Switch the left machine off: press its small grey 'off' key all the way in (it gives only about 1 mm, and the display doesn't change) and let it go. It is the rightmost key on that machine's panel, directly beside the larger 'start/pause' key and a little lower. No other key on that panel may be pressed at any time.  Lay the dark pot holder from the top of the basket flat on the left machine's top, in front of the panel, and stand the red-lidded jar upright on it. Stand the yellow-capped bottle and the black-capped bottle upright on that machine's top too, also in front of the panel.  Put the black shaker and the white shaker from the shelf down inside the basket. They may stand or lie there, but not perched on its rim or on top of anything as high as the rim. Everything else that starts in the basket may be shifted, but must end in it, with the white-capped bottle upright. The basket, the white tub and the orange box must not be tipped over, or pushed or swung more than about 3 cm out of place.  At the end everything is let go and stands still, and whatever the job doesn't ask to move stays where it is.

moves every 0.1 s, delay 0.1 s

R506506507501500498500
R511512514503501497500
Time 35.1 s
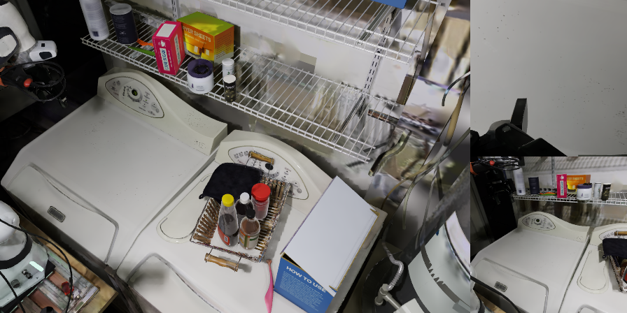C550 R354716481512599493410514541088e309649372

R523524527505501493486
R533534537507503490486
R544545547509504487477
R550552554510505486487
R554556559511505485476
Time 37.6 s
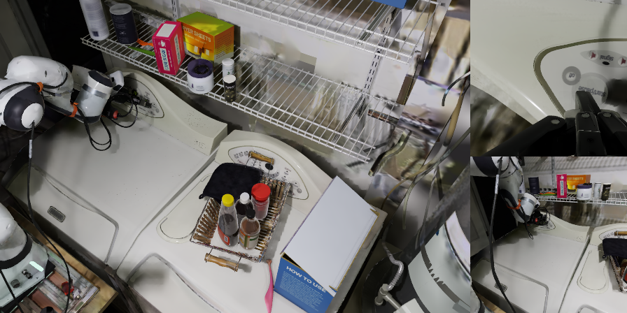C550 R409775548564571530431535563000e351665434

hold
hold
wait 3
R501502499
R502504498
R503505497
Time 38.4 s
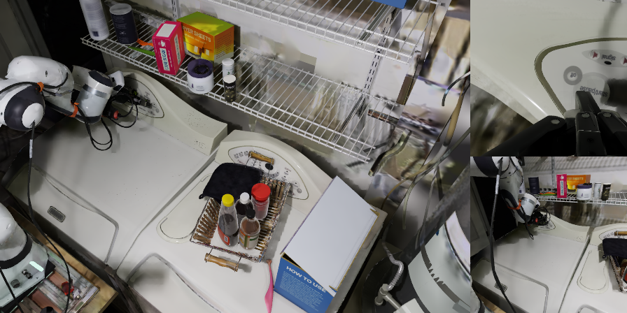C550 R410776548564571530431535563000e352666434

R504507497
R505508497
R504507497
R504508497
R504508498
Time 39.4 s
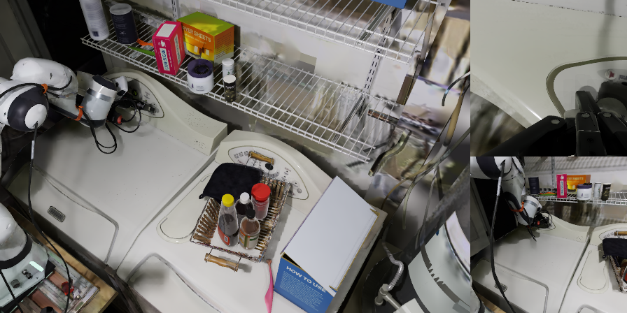C550 R414780545565570528433537564000e353667435

R503509500501498502500
R503508500501498502500
R504508502501498503500
R504508503501498503500
R504507504501498503500
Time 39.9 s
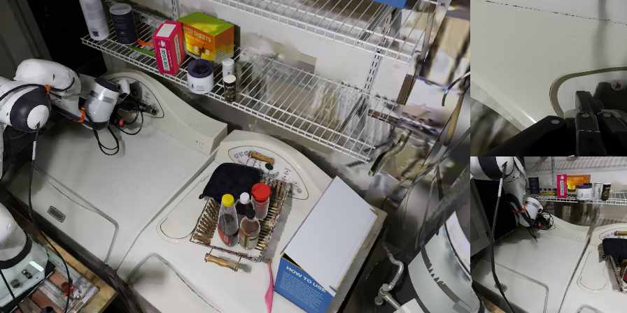C550 R415783545566570528433537564000e354668436

R504508505501498502500
R504507507501498502500
R503507507501498502500
R504506508502499503500
R504506508501499503500
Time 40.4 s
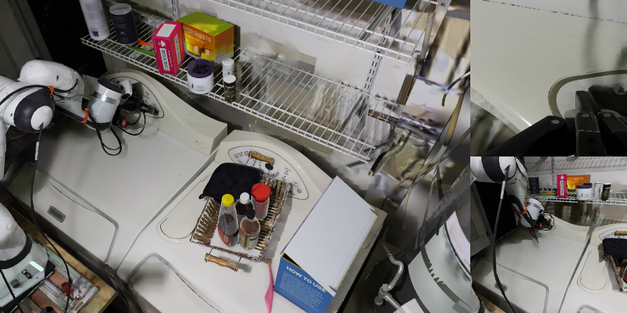C550 R417785546566570528433538564000e355670437

R503505507501499503500
R503506508501498503500
R504507509501498503500
R500500500500500500500
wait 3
R495495492
R489490484
R486483468497501498514
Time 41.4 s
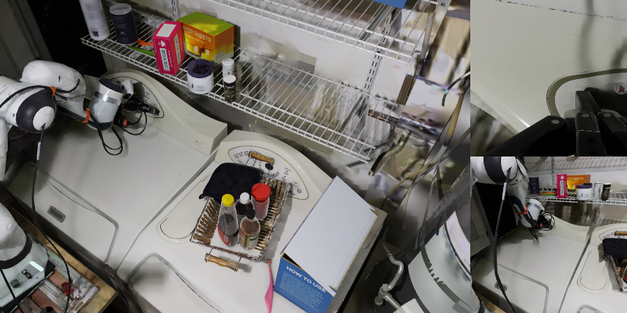C550 R418785547566570528433537564000e355670437

R484476453494502497500
R496472435487504493508
R508471423481507490500
R520474411474509487506
R527477405470510486510
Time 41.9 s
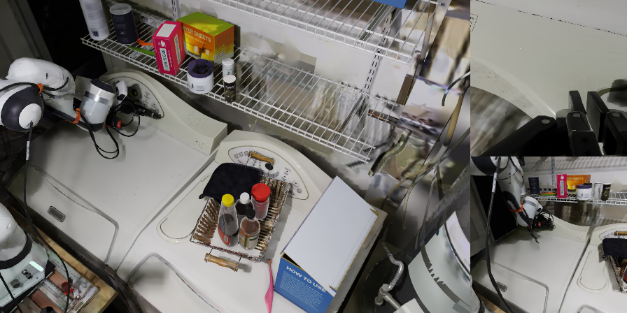C550 R420779533573566518440550563012e351664432

R532482403468510487514
R536485403468510488507
R539489406469509489511
R542492408470509489505
R545495413471508490509
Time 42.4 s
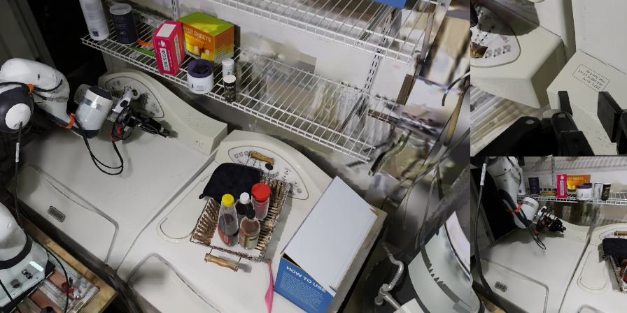C550 R439772498586547482464582544032e350661428

R549498418472507490500
R552503423474507491505
R556508426475506491500
R554512432478506493500
R553514439480506495500
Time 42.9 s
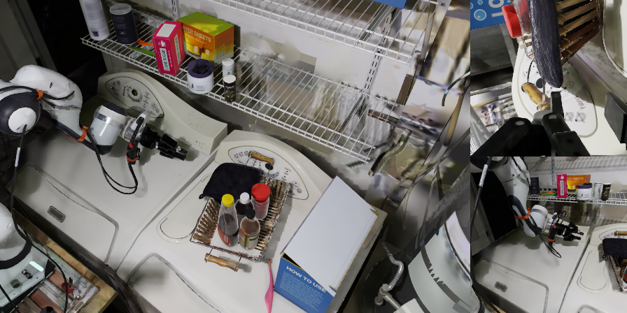C550 R457771472590526464482596523039e354664429

R544513454484505497500
R536512466487504499500
R522509480491502501500
R511507489494502502500
R504505494495501503500
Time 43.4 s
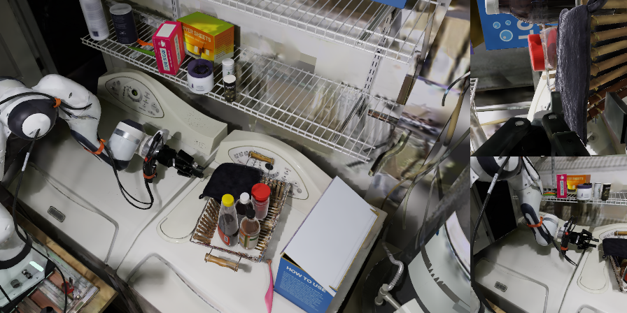C550 R472774457590513457490599510039e361670433

R500503496496501503500
R499503495496501503500
R499503495496501503500
R499504495497501503500
R499504495498501503500
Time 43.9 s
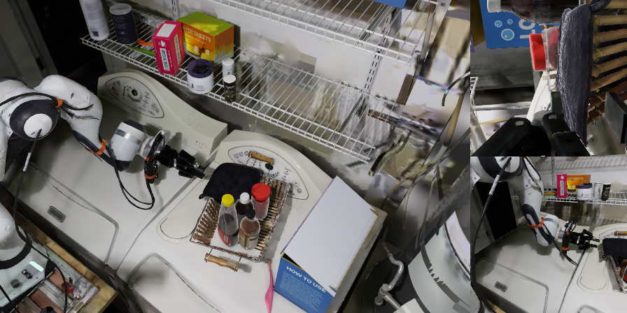C550 R473774457589513457489599506039e362671433

R499503496
R498502498
R498502499
R498501500
hold
